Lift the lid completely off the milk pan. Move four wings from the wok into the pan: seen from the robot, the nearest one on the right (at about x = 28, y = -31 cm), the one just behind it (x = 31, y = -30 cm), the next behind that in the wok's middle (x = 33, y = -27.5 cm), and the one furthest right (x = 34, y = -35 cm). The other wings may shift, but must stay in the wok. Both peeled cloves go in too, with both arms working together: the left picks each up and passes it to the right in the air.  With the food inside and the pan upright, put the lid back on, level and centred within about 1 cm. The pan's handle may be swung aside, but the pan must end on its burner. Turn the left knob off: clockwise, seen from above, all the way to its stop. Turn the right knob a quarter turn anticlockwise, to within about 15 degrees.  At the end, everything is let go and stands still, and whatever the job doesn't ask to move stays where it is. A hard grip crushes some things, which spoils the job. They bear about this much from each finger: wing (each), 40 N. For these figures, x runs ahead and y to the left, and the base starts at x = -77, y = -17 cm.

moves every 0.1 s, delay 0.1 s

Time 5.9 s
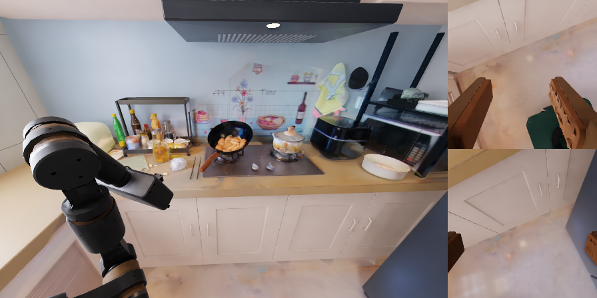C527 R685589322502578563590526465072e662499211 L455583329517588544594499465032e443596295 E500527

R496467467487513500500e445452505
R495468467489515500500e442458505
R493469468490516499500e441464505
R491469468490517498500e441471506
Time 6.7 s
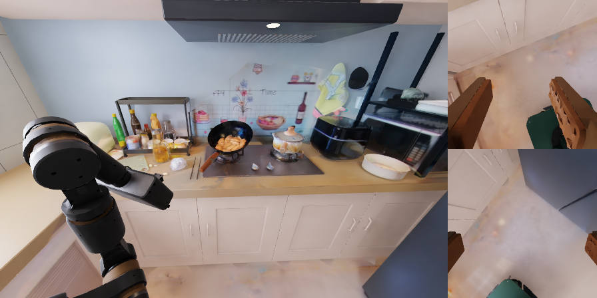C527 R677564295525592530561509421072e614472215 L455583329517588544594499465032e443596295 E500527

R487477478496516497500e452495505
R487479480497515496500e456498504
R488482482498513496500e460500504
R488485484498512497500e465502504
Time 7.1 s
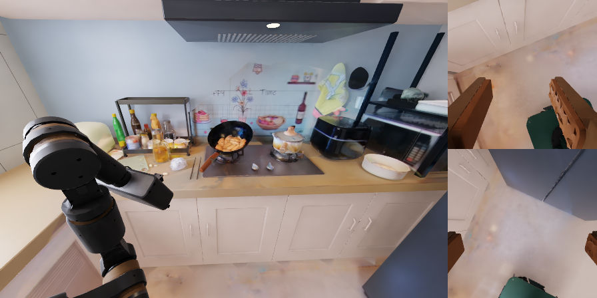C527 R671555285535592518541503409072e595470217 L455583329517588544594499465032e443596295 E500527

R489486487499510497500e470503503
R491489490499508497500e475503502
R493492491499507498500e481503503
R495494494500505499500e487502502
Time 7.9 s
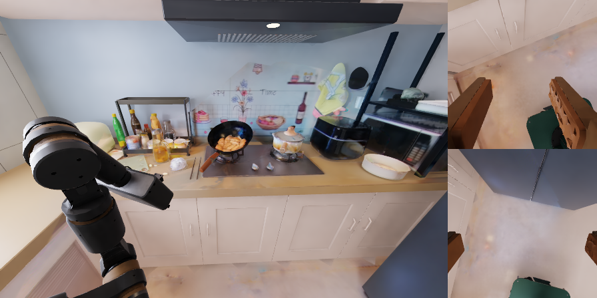C527 R666550279541591511526500403072e581472219 L455583329517588544594499465032e443596295 E500527

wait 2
B505500503
B510499505
B515499507
B518499508
B519498509
B519498510
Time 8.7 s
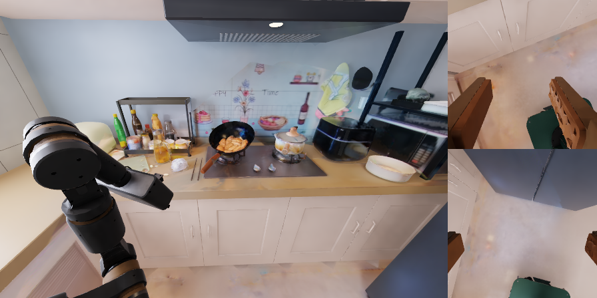C527 R666550281540591512527500404072e582472219 L455583329516588544594499466032e443596294 E500527

B519498510
B519498510
B518498510
B518497510
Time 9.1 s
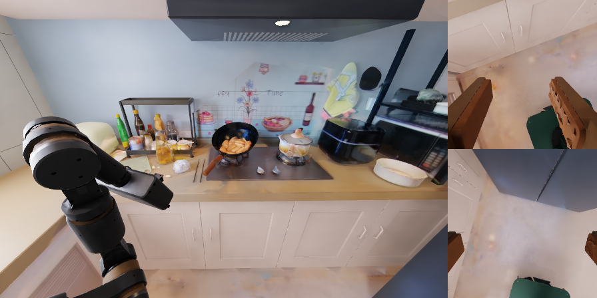C527 R667548284540591511527500404072e582470223 L455581333516588544594499466032e444594299 E500527

B518497509
B519497509
B519498509
B519498510
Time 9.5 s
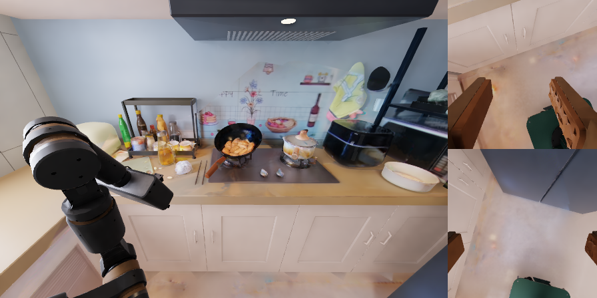C527 R666549279540591512527500404072e582471217 L455582327516588544594499466032e443595292 E500527

B519498510
B519498510
B519498510
B518498510
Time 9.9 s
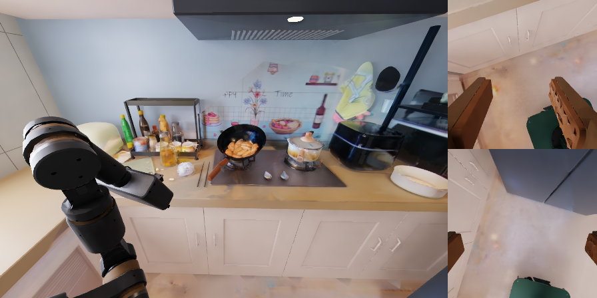C528 R667552279541591511526500403072e582474218 L456584329517588544594499465032e444598295 E500527

B518498510
B518498509
B519498509
B519498509
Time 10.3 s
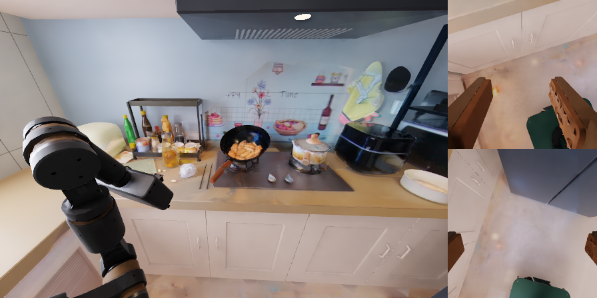C527 R661547281540591512527500404072e577469220 L450580329516588544594499466032e438593295 E500527

B519498510
B519498510
B518498510
B518498510
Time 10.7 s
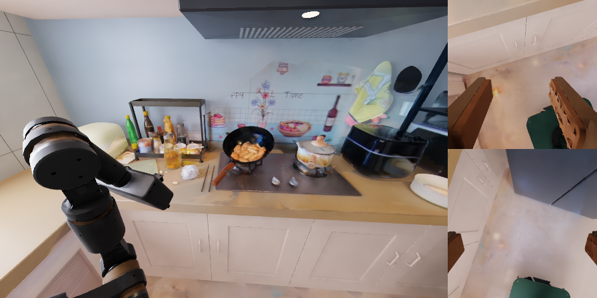C527 R667548283540591511527500404072e583470221 L456581331516588544594499466032e444595297 E500527

B518498510
B519498510
B519498509
B519499509
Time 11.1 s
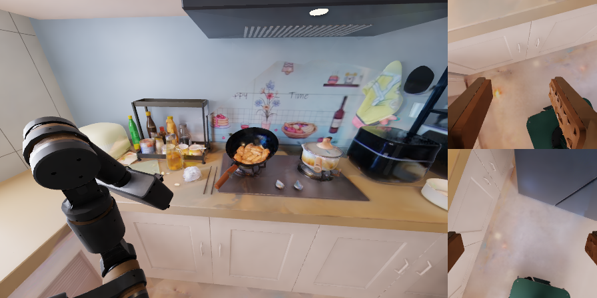C526 R667550284540591512528500404072e584472221 L455583330516588544594499467032e444596295 E500527

B519499510
B519499510
B519499510
B519499509
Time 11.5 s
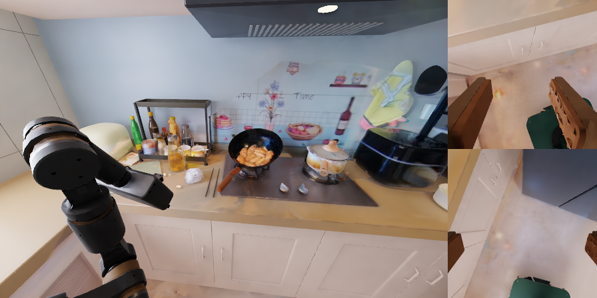C527 R667551281540591512527500404072e583473218 L455584328516588544594499467032e444597293 E500527

B519499509
B519500509
B519500510
B519500510
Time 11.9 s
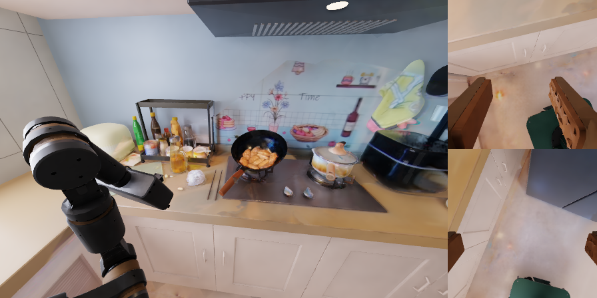C527 R667550279541591511526500403072e582472219 L456583330517588544594499465032e444596296 E500527

B519499510
B518499510
B518499510
B518500510
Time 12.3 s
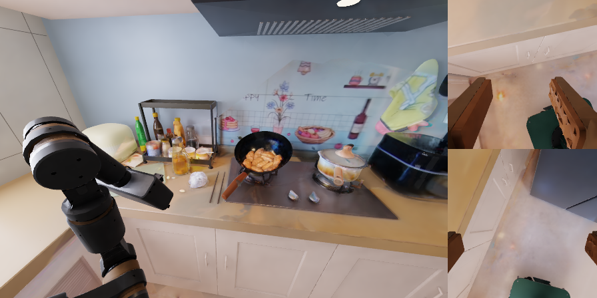C527 R666547286540591512527500404072e582469224 L455579334516588544594499466032e443593299 E500527

B519500509
B519500509
B519499510
B519499510
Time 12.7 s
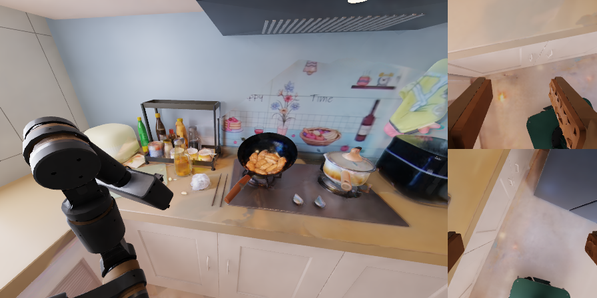C527 R666552278541591511526500404072e581474217 L455585328517588544594499466032e443598293 E500527

B519499510
B519499509
B519500509
B519500510
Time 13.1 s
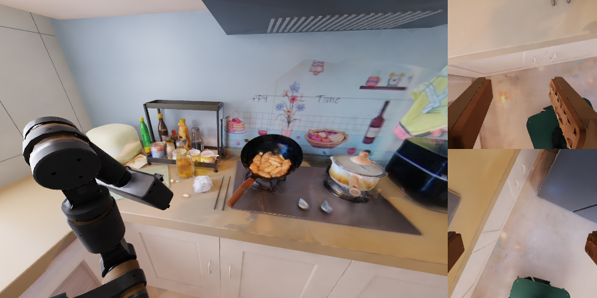C527 R668550278540591512527500404072e583472217 L456583326516588544594499466032e444597292 E500527

B519500510
B519499510
B519499509
B519499509
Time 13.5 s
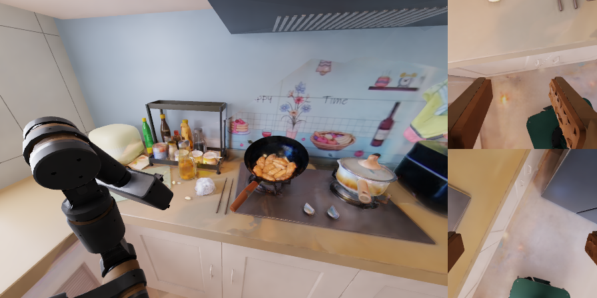C527 R668551283540591512527500404072e583473221 L456583331516588544594499466032e445597297 E500527

B519500510
B519500510
B519500510
B519499510
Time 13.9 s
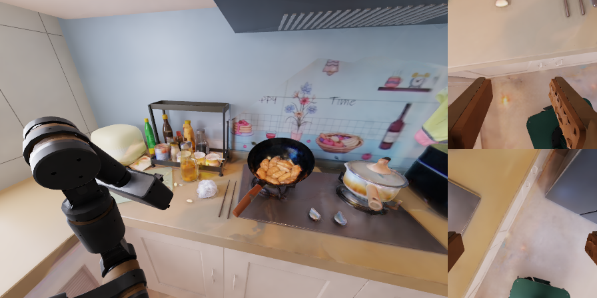C526 R667550282540591511527500404072e582472220 L455582330516588544594499466032e444596296 E500527

B519499510
B519499509
B519499509
B519499509
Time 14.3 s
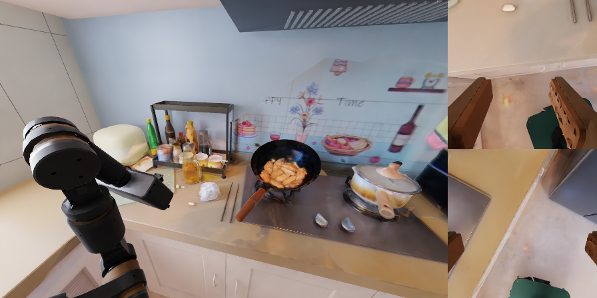C527 R670549279540591512528500404072e586471216 L458581324516588544595499467032e446595290 E500527

B519500510
B519500510
B519500510
B519499510
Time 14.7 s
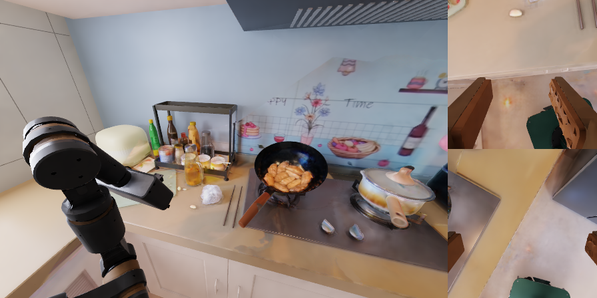C526 R666551281541591511526500404072e581473219 L455584330516588544594499466032e443598296 E500527

B519499510
B519499509
B519499509
B519499510
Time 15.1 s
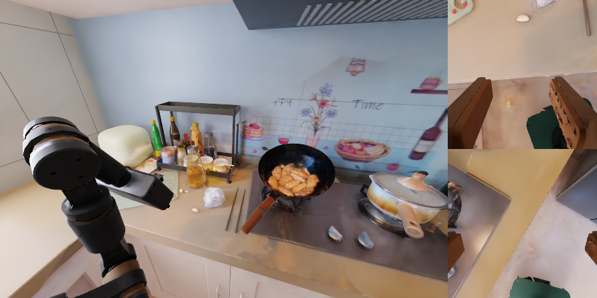C527 R666550279541591511526500403072e581471218 L455582329517588544594499465032e443596295 E500527

B519500510
B519500510
B519500510
B519499509
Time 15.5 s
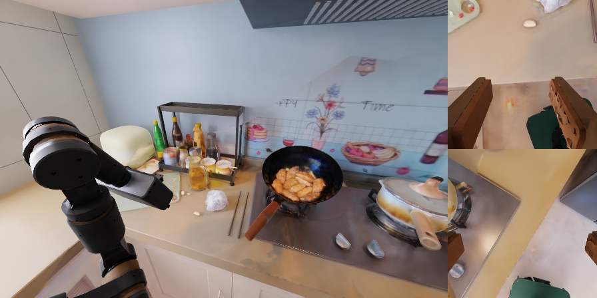C527 R667548282540591512527500404072e583470221 L455581330516588544594499466032e444595296 E500527

B519499509
B519499509
B519499510
B519499510
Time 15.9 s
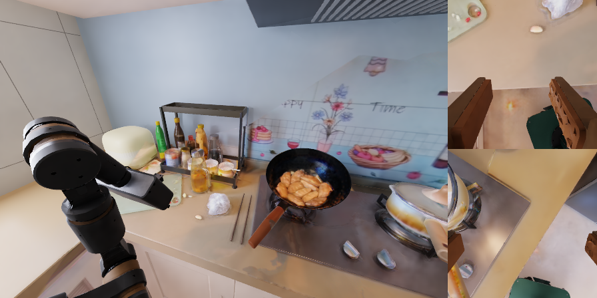C527 R666552283540591512527500404072e582474221 L455585330516588544594499466032e443598296 E500527

B519499510
B519500510
B519500510
B519500509
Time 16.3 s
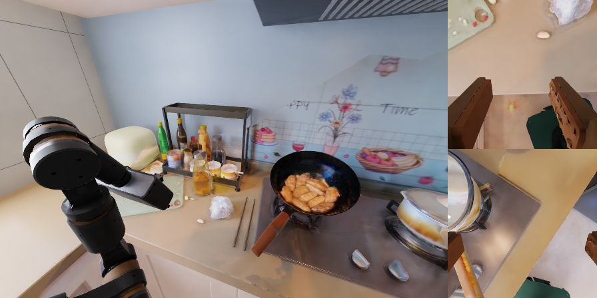C527 R666548280541591511526500403072e581470219 L455580330517588544594499465032e443594295 E500527

B519499510
B519499509
B519499510
B519499510
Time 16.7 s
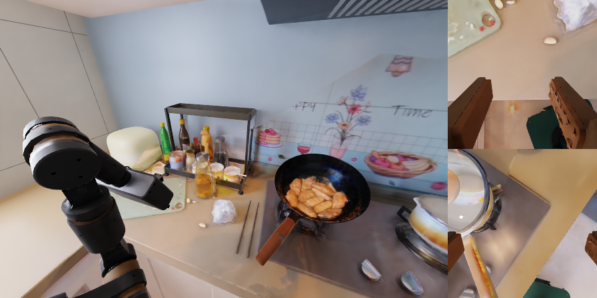C527 R664551277540591512527500404072e579473215 L452584325516588544594499466032e441597290 E500527

B519499510
B519499510
B519499509
B519500509
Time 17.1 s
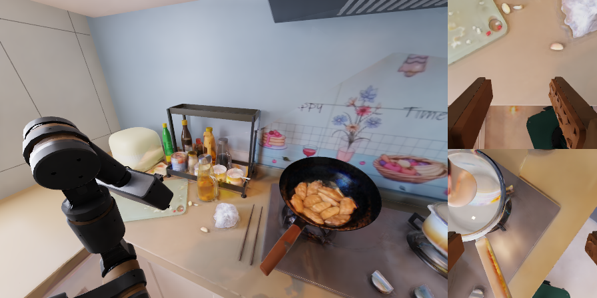C527 R664550280541591511526500403072e579472219 L453582330517588544594499465032e441596296 E500527

B519500510
B519500510
B519499510
B519499510
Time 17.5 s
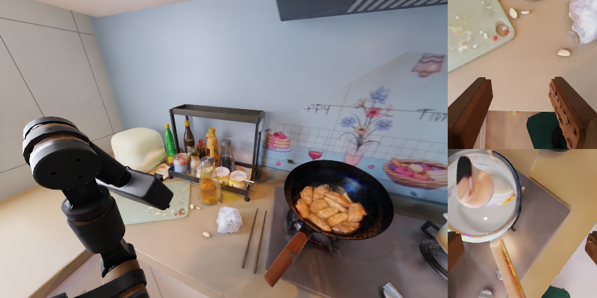C527 R670550282540591511527500404072e585472221 L458582331516588544594499466032e447596296 E500527

B519499509
B519499509
B519499509
B519499510
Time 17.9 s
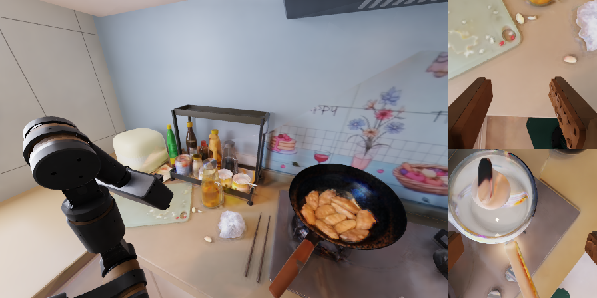C527 R667550282540591511526500404072e582472220 L456583330516588544594499466032e444596296 E500527

B519499510
B514500507
B509500504
hold
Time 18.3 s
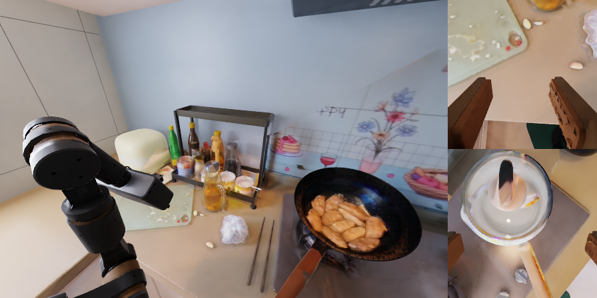C527 R666552281540591511527500404072e582474219 L455585329516588544594499466032e443598295 E500527

hold
hold
E380575
E380575
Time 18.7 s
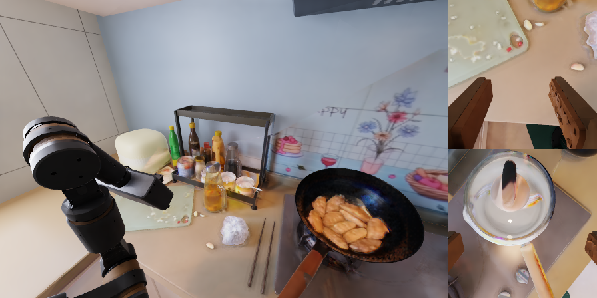C527 R666552280540591511527500404072e582474219 L455585329516588544594499466032e443598295 E494531

E428528
E482503
hold
hold
